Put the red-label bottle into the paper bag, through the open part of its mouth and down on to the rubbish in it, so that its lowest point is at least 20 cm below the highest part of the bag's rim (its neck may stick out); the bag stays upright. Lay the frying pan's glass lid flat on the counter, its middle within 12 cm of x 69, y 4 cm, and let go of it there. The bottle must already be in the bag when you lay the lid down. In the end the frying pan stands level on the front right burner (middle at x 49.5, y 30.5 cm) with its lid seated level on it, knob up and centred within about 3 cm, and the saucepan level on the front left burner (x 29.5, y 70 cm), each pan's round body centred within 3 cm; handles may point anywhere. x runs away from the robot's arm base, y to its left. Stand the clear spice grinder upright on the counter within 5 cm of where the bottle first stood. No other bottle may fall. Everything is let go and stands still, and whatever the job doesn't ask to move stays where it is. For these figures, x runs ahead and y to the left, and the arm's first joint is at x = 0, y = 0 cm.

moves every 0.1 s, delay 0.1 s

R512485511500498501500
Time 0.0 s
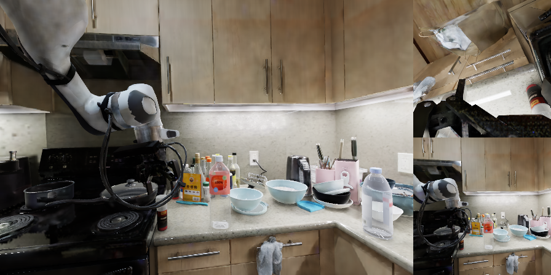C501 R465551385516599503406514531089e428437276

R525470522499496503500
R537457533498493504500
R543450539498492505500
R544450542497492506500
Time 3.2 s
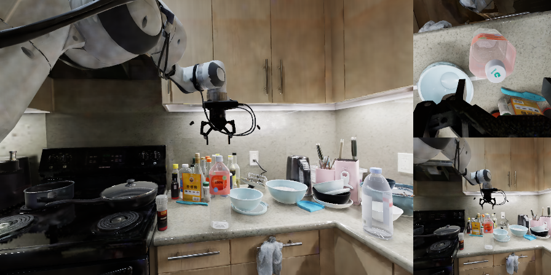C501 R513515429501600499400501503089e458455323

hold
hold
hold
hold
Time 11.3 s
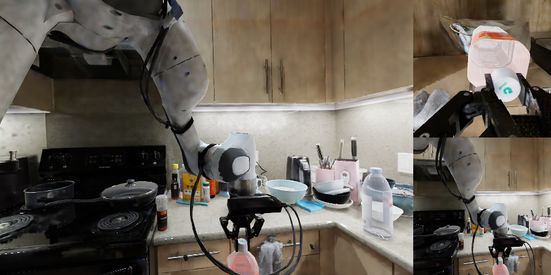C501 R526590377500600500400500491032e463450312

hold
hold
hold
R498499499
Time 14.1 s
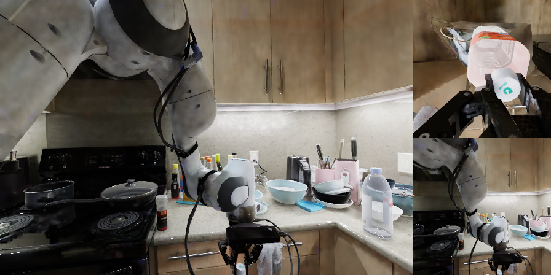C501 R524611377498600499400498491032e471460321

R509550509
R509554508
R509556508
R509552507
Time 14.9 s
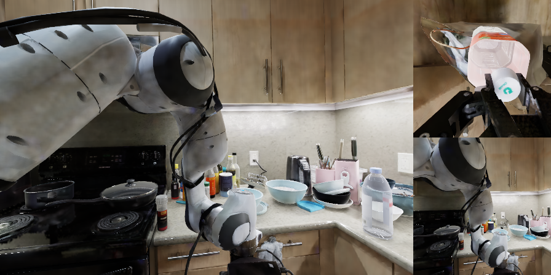C501 R525635377498600499400498492032e480477330

R508536507
R508531507
R507529507502499498490
R506528506502499498490
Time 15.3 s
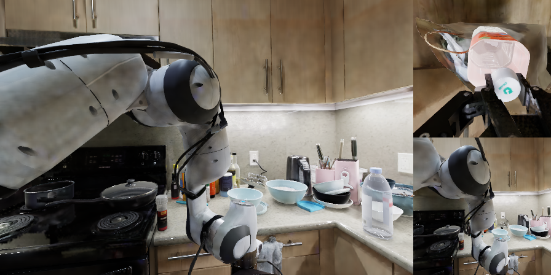C501 R525643377498600499400498492032e483483332

R506526506
R506524505
R506523505
R506522505
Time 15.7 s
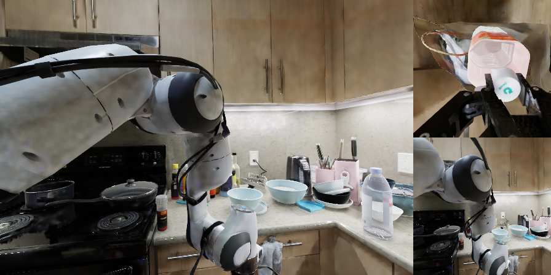C501 R525647378498600499400498492032e484487333

R505522505
R505519505
R505516505
R505514504
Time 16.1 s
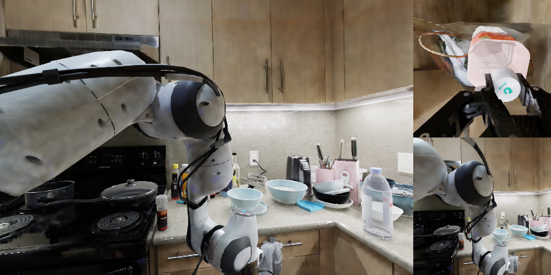C501 R526650378498600499400498492032e485489334

R505512504
R504510503
R502508502
R501504501
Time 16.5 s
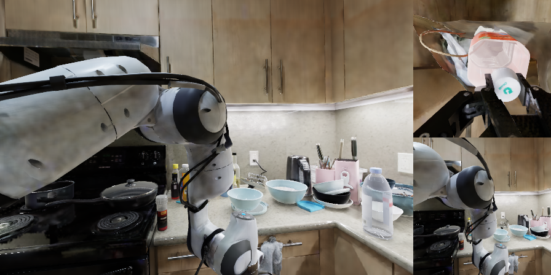C501 R526652379499600500400499492032e486492334

hold
hold
R500497500
R500498499
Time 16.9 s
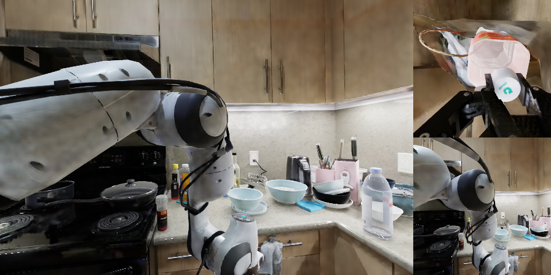C501 R527654379500600500400500491032e486493335

R499498499
R499498498
R499498499
R499498499
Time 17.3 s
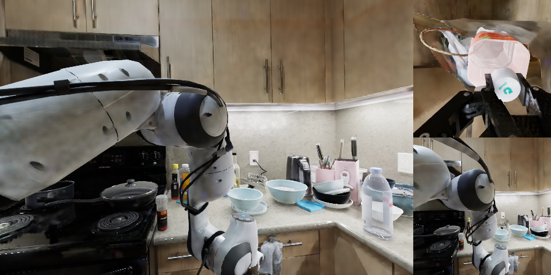C501 R527653379500600500400500491032e486493335

R499498499
R499498499
R499498499
R499498499
R499498499
R499498499
R499498499
R498498499
R498499498
R498499498
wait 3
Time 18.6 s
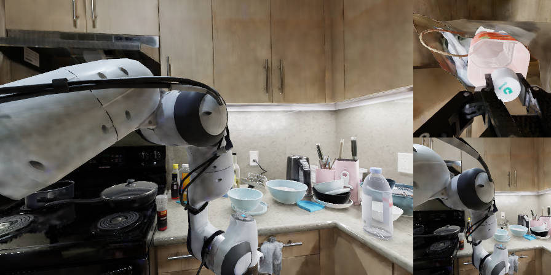C501 R527653379500600500400500491032e486493334

hold
hold
R500500500500500500540
R500500500500500500540
R500500500500500500540
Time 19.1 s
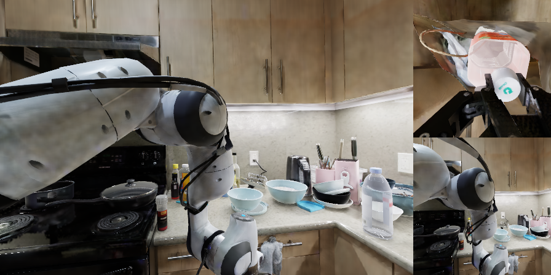C501 R527653379500600500400500491036e486492334

R500500500500500500535
R500501500500500500526
R500501500500500500517
R500501500500500500508
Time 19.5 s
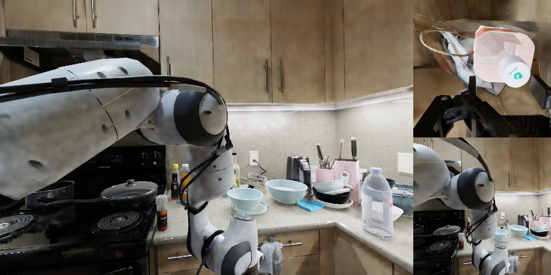C501 R527653379500600500400500491071e486492334

hold
hold
hold
hold
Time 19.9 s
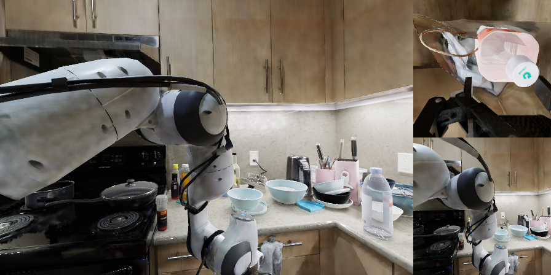C501 R527653379500600500400500491075e486492334

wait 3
R500477500
R500453500
R500430500
R498415498
R496409496
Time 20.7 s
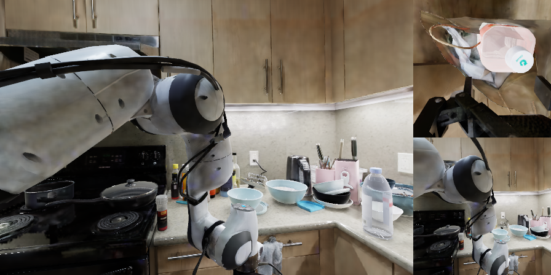C501 R528643380500600501400500491075e484485332

R494409493
R493411492
R493413492499501500500
R491415494
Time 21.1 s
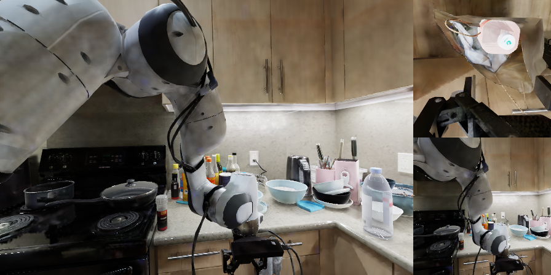C501 R528617381500600501400500491075e476466324

R490416496
R484418501
R479419506
R469424514
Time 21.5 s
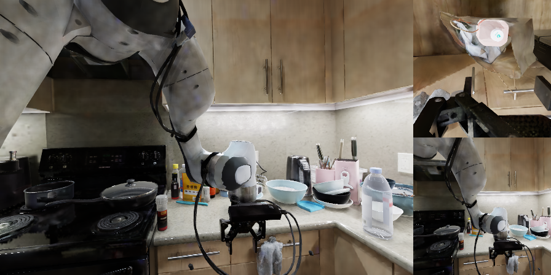C501 R527593380500600500400500492075e466453314

R462428520
R453437527
R447445532
R448459532500501500500
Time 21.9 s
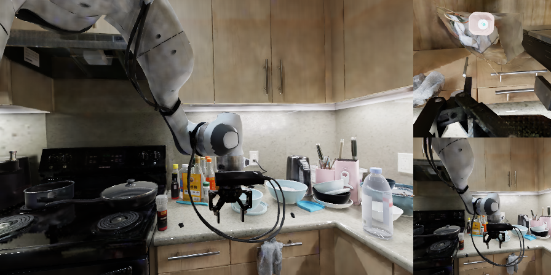C501 R517572386500600500400500492075e456445306

R452470531
R458478529
R471486522
R471488524
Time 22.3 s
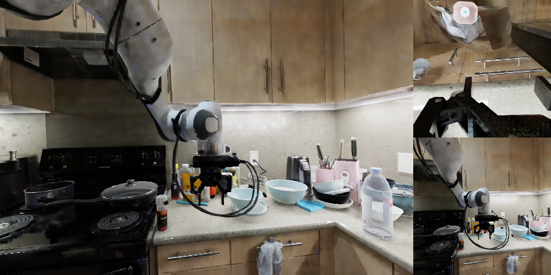C501 R502563394500600499400500493075e449442303

R469489527
R464488532
R469489528
R468489529
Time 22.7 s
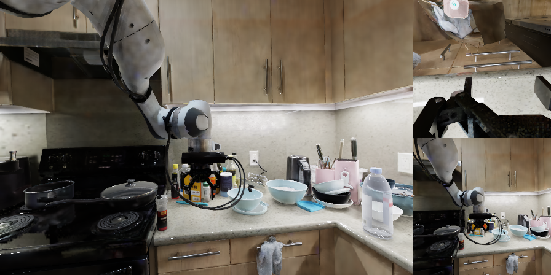C501 R493561399500600499400500493075e447442303

R467489530
R463488533
R469491529
R468491531
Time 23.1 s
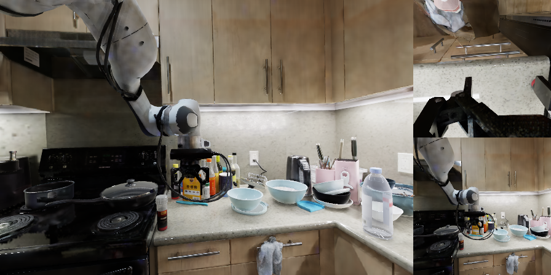C501 R484558406500600500400500493075e445442304

R467493532
R463493536
R469495532
R467496534
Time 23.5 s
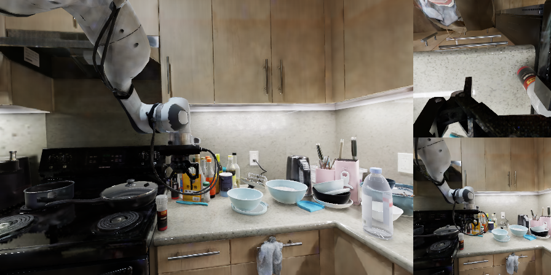C501 R474555411501600500400501493075e443442305

R466496535
R462495538
R468496534
R466496534
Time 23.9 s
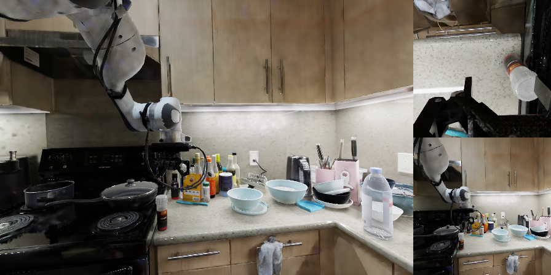C501 R464553418501600500400501493075e442443308

R465496535
R460495538
R466497534
R465497534
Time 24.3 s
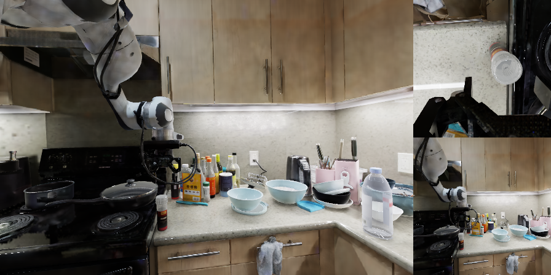C501 R455551425501600500400501493075e442444312

R464497535500501501500
R460496538
R465497533
R464497534
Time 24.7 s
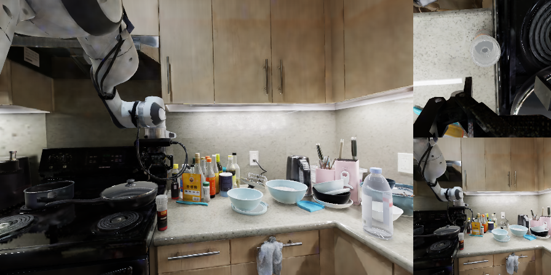C501 R445549431501600500400501494075e441447316

R462497535
R458496538
R464498534
R463498535
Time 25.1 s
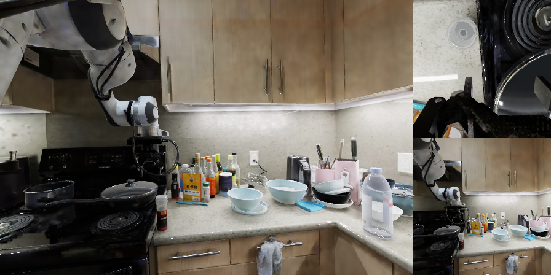C501 R436547438502600501400502495075e439449321

R462498536
R457497538
R463499533
R461499534
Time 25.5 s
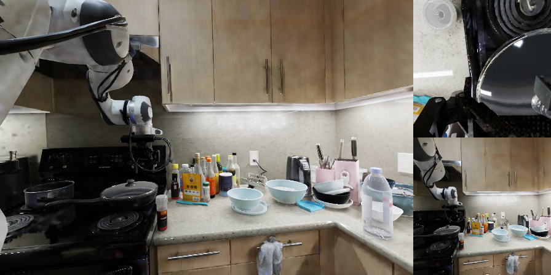C501 R426545444502600501400502495075e438453326

R460499535
R457498537
R462500533
R464501531
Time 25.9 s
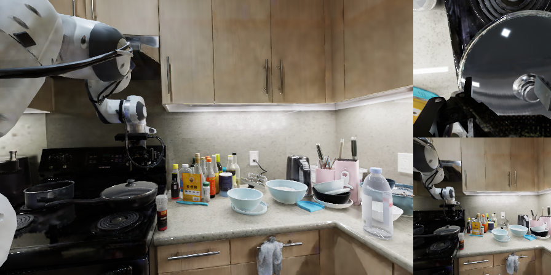C501 R417543451502600500400502495075e435458332

R468502528
R471502526
R473502523
R476503521
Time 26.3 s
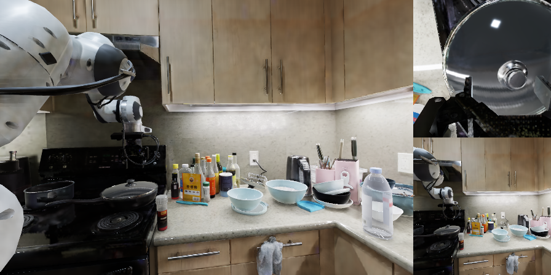C501 R410542456501600500400501495075e433463338

R478503518
R480503516
R481504515
R481504514
